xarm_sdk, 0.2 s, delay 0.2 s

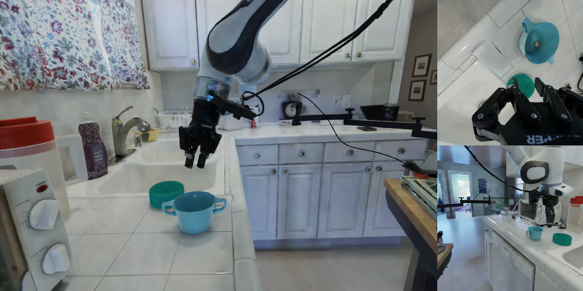R 666 106 120, 18 24 -95, 34 89 29, 40. Camera 425 588 305, 33 -91 -25, -94 -33 -4
arm.set_servo_cartesian([666.2, 105.7, 120.4, 163.1, 4.7, 157.4])
arm.set_gripper_position(387)

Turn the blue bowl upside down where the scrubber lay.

arm.set_servo_cartesian([607.5, 120.9, 123.4, 158.6, -19.8, 127.2])
